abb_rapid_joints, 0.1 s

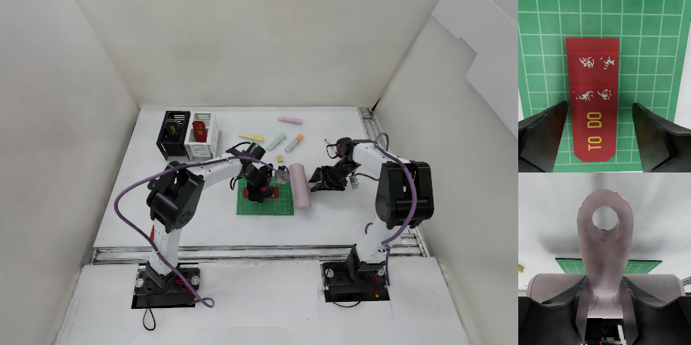R joints -1 104 66 -54 -20 88, 307 -213 56, -2 34 -94, -100 -3 1, 29. L joints -41 120 84 -35 28 48, 306 -16 24, -6 -54 -84, -100 4 4, 68. Camera -110 19 852, 52 -3 -85, -4 -100 0
T_ROB_R: MoveAbsJ [-0.6,103.7,66.1,-53.9,-19.9,88.4], vmax, fine, tool0;
T_ROB_R: g_MoveTo 29.5;
T_ROB_L: MoveAbsJ [-41.0,119.5,83.5,-34.6,27.8,47.7], vmax, fine, tool0;
T_ROB_L: g_MoveTo 67.9;

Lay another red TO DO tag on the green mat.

T_ROB_R: g_MoveTo 0.0;
T_ROB_L: MoveAbsJ [-41.8,119.0,93.1,-49.2,19.2,47.5], vmax, fine, tool0;
T_ROB_L: g_MoveTo 27.9;
